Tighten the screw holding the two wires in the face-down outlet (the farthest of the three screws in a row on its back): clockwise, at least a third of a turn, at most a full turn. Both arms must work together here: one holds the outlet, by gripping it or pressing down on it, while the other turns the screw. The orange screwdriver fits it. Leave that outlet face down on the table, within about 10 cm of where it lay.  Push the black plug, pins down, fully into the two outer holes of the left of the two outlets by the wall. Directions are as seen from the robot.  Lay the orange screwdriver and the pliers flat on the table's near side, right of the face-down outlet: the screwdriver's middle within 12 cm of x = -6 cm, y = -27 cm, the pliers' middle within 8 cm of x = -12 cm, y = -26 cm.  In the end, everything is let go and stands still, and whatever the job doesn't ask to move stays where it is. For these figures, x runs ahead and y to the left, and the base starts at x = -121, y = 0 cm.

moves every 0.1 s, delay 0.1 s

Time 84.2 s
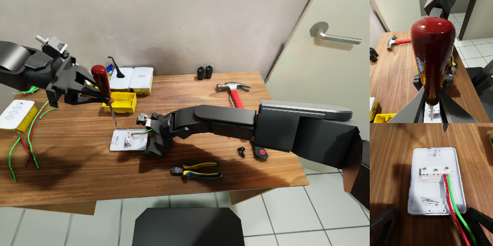C558 R468626310425566497498502600099e575567297 L456572312587549496495502400017e374538256

R541462541504503501500 L522509490501500517490
R545460552505505501500 L540516484501501523490
R547463551504505501500 L551524483501500528490
R549465551503504500500e532474499 L565525476499503527490
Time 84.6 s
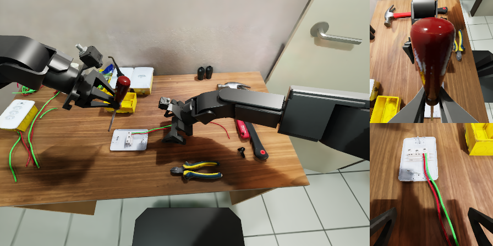C558 R484619320426567499501502600099e588559298 L462579312565576504504501400017e377535262

R549466553503505500500e528474499 L568526475498504528490
R551466559504508500500 L565529480498505527490
R553466557504507499500 L563530485497505525490
R552464556504506500500 L558535489495504525490e583509562
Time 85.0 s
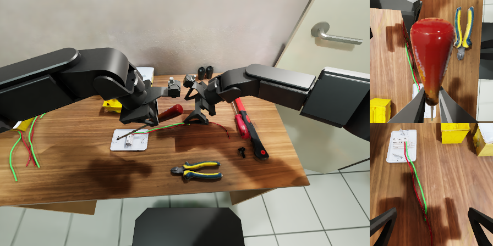C558 R503611335428569500503503600099e597550298 L484592306527596501505499400017e396543284

R552466555503506499500 L555539494495504525490e590501556
R553466556503507499500 L548540502496504528490
R554465556504507499500e507476503 L550542502495502527490
R535473540504506500500e505486501 L542541503497502525490e603477528
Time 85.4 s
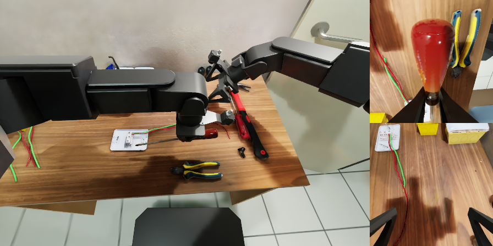C558 R521603350430571502506503600099e601541299 L505607301492599492502492400017e430544304

R516481525504506501500 L535538509500502521490e592484512
R503487509502502502500 L518534509500500514490
R500486506502500502500 L509531509501498508490
R500486507503500502500 L502523506500497503490e520499499
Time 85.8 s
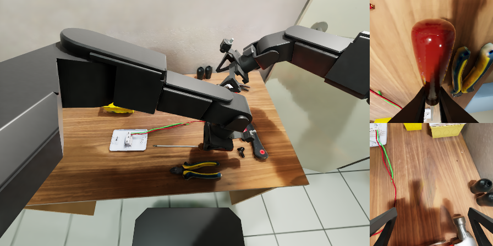C558 R528601357431572507511502599099e602538299 L517620302468594490500490401017e461539311

R499485507503500502500 L500521501e519495499
R500487507 L501511500501502502490
R501490506 L502506503
R501495502 L501506502501500501515
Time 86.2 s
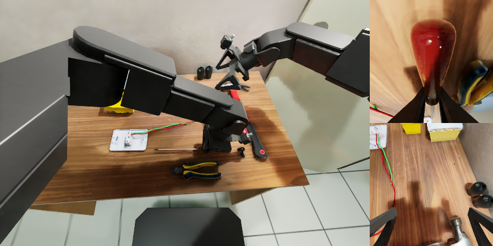C558 R527599358430571508511500599099e602538299 L517626302467594488502488401017e465539310

L501505503501500502515e512493500
L501502503501500502526e512490501
L503497503501500501514
L505488503501500500507
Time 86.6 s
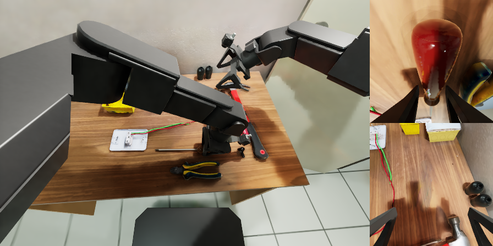C558 R528598359430571509512500599099e603537299 L516627302466593489502488401039e467537311

L506479503
L509467504
L512460501e506466504
L509474500e507474503
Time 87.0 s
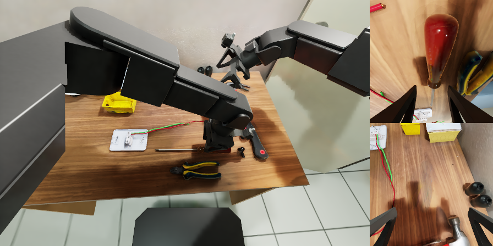C558 R528597359430571508512500599099e603537299 L517619304466593488503489401043e467532312

L506488502502502500500
L503501496
L503504493
L504503493
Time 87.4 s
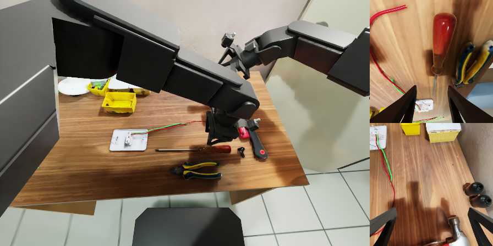C558 R528597359430571509512500599099e603537299 L518612306467594490504491400043e468525313

L504503493
L503503495
L501501498
hold
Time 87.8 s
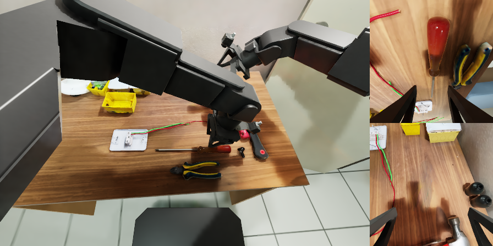C558 R528597359430571509512500599099e603537299 L519613305466594490503490401043e469525312

hold
hold
hold
hold
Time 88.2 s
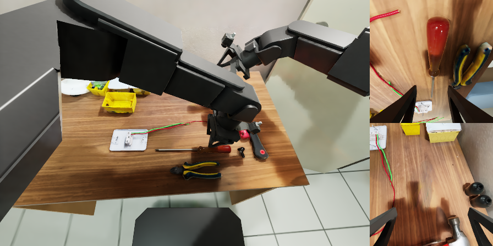C558 R528597359430571509512500599099e603537299 L519613305466594490502490401043e469526312

hold
hold
hold
hold
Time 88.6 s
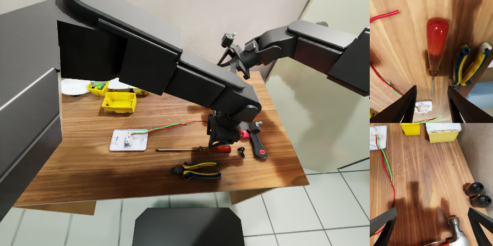C558 R528597359430571509512500599099e603537299 L519613305466594490502490401043e469526312

hold
hold
hold
hold
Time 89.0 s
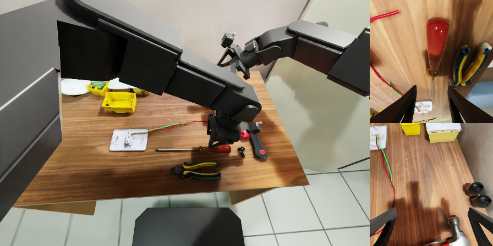C558 R528597359430571509512500599099e603537299 L519613305466594490502490401043e469526312

done
